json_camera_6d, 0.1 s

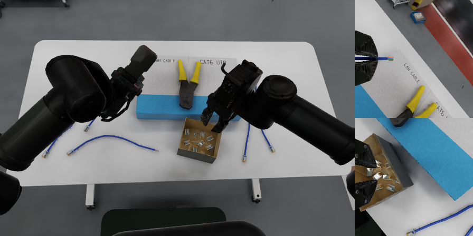R 104 29 817, -18 50 85, 72 65 -23, 22. L -132 -143 802, 6 -39 92, 77 60 21, 4. Camera 862, 6 -40 -92
{"right": {"position": [0.104, 0.029, 0.817], "rotation": [0.665, -0.571, 0.481, 0.724, 0.649, -0.232], "gripper": 0.022}, "left": {"position": [-0.132, -0.143, 0.802], "rotation": [0.633, -0.698, -0.335, 0.772, 0.600, 0.208], "gripper": 0.004}}

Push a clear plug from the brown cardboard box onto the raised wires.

{"right": {"position": [0.105, 0.031, 0.817], "rotation": [0.667, -0.568, 0.482, 0.723, 0.649, -0.236], "gripper": 0.021}, "left": {"position": [-0.112, -0.149, 0.798], "rotation": [0.702, -0.626, -0.338, 0.707, 0.670, 0.227], "gripper": 0.000}}
